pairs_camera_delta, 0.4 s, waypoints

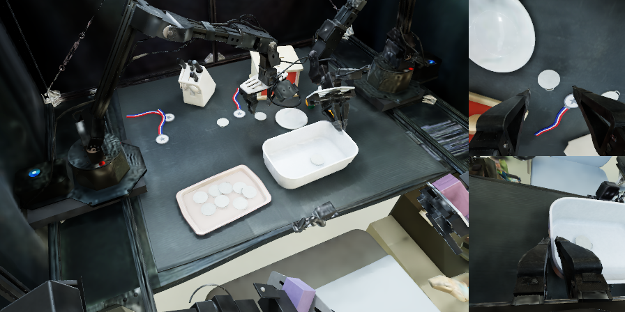R 297 -79 901, 28 94 -18, -88 18 -44, 5. L 83 -154 1012, 0 68 73, -80 44 -41, 58. Camera 680, 0 -68 -73

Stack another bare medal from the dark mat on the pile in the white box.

R: position x=+0 y=+0 z=+0 grip=-4 | L: position x=-1 y=+21 z=+25 rotation rx=-0.2 ry=-0.3 rz=+0.5 grip=+1
